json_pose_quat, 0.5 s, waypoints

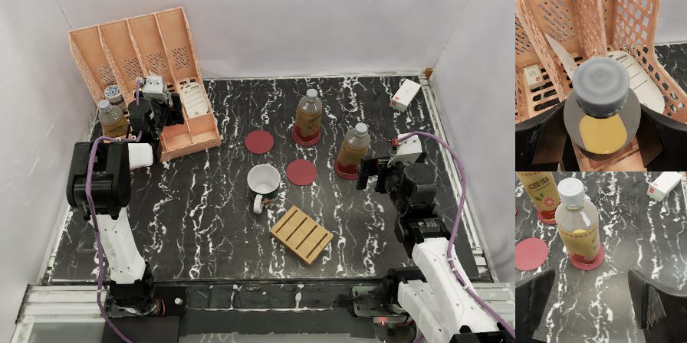R 298 -280 162, 95 9 -29, 10 -99 0, 91. L 552 295 120, 98 -9 -16, -9 -100 -1, 69. Camera -178 -3 938, 51 3 -86, 0 -100 -3
{"right": {"position": [0.298, -0.280, 0.162], "rotation": [0.028, -0.802, -0.042, -0.595], "gripper": 0.091}, "left": {"position": [0.552, 0.295, 0.120], "rotation": [0.028, 0.761, -0.038, 0.647], "gripper": 0.069}}

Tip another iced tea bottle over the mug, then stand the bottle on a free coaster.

{"right": {"position": [0.298, -0.280, 0.161]}, "left": {"position": [0.559, 0.297, 0.156], "rotation": [0.030, 0.764, -0.040, 0.643], "gripper": 0.027}}
